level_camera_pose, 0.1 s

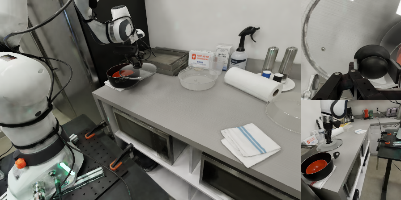R -129 371 953, 9 96 26, -93 -1 36, 46. Camera 562, -7 56 82, 99 12 0
R468593488509596526407499536046

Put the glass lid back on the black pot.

R462590499510595529405501531008
